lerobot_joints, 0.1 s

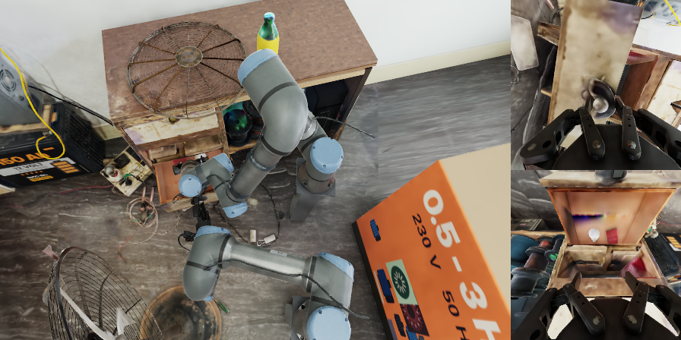R joints -58 -115 -126 -39 48 -76, 534 -306 353, 24 -63 -74, 93 37 -1, 88. L joints -100 -190 -77 74 31 -96, 521 -188 131, 34 -93 -11, 29 0 96, 52. Camera 213 202 1499, 3 -39 -92, -100 -9 0
{"right_j1.pos": -57.8, "right_j2.pos": -115.3, "right_j3.pos": -125.7, "right_j4.pos": -39.2, "right_j5.pos": 48.5, "right_j6.pos": -76.5, "right_grip.pos": 100, "left_j1.pos": -100.0, "left_j2.pos": -189.6, "left_j3.pos": -77.1, "left_j4.pos": 74.4, "left_j5.pos": 30.8, "left_j6.pos": -96.2, "left_grip.pos": 60}

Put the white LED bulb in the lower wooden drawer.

{"right_j1.pos": -55.9, "right_j2.pos": -103.8, "right_j3.pos": -126.4, "right_j4.pos": -55.8, "right_j5.pos": 48.8, "right_j6.pos": -68.0, "right_grip.pos": 100, "left_j1.pos": -106.4, "left_j2.pos": -190.7, "left_j3.pos": -67.7, "left_j4.pos": 67.8, "left_j5.pos": 37.2, "left_j6.pos": -98.5, "left_grip.pos": 41}
